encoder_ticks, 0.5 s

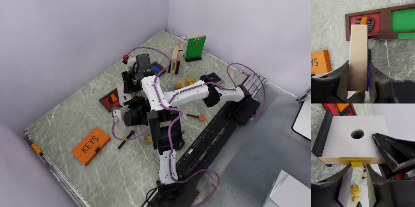R joints 64 153 153 -62 59 -17, 370 122 156, 89 -14 -44, 38 -32 87, 27. L joints -35 110 94 -37 -32 -9, 436 104 171, 74 13 -66, -11 -95 -30, 30. Camera -47 446 939, 36 -41 -84, -75 -67 0
2782,3788,3787,1342,2723,1851,27,1648,3296,3122,1632,1686,1940,30

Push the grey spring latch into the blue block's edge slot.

2796,3767,3762,1334,2725,1873,26,1647,3296,3124,1626,1684,1942,0
